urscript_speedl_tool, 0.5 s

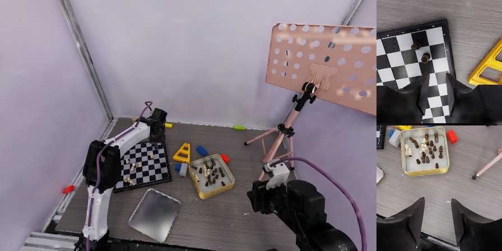R 241 561 251, -22 52 82, 97 0 25, 45. L -142 732 602, -2 84 55, 100 -1 5, 28. Camera 828, 2 71 71, 100 -3 0

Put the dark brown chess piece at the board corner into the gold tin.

speedl(in_tool([0.000, 0.000, 0.000, 0.00, 0.00, 0.00]), a=5) # right
rq_move(121) # right
speedl(in_tool([0.005, -0.023, 0.006, 0.03, -0.01, -0.03]), a=5) # left
rq_move(170) # left
